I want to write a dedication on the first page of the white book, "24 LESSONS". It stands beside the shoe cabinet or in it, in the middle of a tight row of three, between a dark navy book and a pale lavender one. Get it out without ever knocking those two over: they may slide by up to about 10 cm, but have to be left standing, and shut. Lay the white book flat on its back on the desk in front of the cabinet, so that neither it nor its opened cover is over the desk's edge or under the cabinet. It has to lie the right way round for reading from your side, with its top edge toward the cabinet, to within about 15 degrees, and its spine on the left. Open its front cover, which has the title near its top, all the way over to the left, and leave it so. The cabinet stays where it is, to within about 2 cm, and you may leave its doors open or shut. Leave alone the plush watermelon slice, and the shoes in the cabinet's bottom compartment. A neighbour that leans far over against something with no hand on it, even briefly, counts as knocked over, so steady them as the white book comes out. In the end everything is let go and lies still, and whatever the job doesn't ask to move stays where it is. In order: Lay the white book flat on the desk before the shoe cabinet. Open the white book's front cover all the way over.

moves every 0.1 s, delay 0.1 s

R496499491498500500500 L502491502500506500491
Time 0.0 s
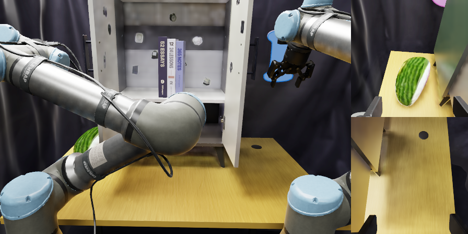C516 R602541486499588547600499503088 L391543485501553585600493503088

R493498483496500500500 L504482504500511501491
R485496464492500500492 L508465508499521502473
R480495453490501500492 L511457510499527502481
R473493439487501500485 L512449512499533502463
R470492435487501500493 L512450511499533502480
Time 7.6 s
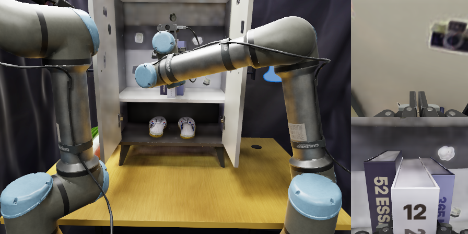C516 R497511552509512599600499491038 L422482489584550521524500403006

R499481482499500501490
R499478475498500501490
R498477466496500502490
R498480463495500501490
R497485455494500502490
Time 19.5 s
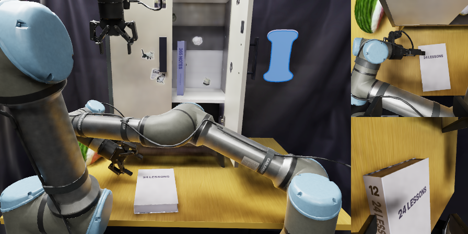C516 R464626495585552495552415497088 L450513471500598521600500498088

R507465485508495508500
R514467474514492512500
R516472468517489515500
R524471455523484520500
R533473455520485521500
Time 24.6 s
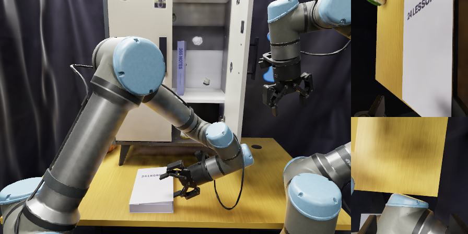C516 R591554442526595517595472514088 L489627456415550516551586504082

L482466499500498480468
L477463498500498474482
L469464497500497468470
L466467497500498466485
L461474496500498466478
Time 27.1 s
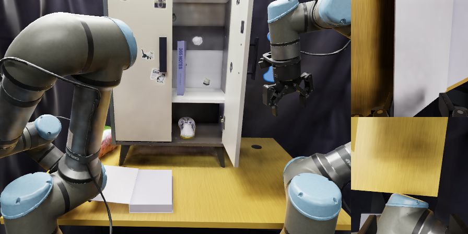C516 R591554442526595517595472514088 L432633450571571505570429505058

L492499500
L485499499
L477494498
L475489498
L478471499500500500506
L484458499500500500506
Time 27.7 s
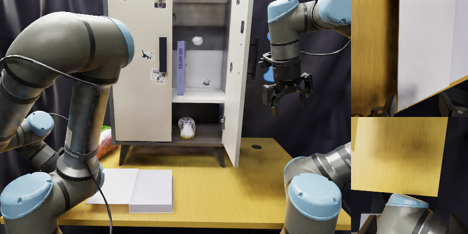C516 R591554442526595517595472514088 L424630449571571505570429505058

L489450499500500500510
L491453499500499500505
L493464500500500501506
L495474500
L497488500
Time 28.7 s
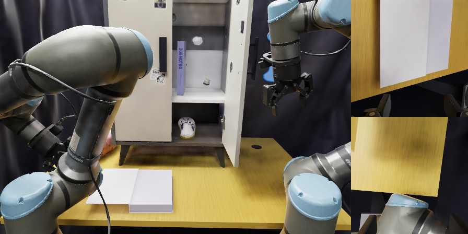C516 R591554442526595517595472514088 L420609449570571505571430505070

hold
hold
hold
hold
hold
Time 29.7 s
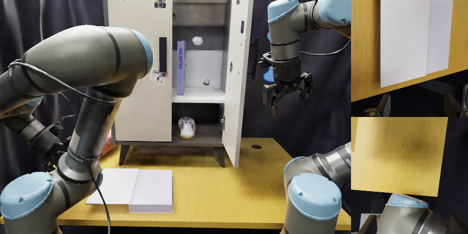C516 R591554442526595517595472514088 L419609449570571505571430505070

done
